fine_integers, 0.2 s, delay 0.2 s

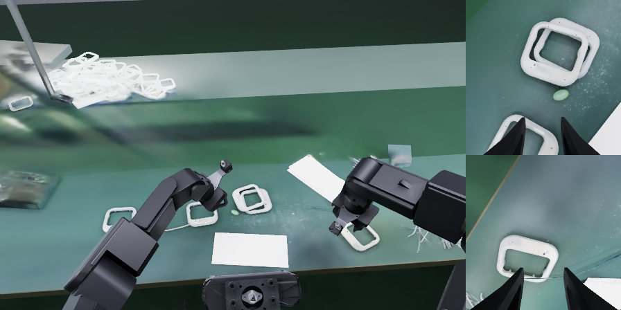R 464 -327 77, 6 -6 -100, 75 66 1, 40. L 585 24 69, 32 -45 -83, -82 -58 0, 36. Camera -46 25 858, 72 -5 -69, -7 -100 -1
46361,-32667,7722,12614,27958,-423,4017,58498,2376,6896,24636,-12761,7491,3601

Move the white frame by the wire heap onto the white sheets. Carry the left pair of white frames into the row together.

43883,-39314,4365,16762,26490,-64,4011,58914,-7165,5194,21253,-15806,7229,3711
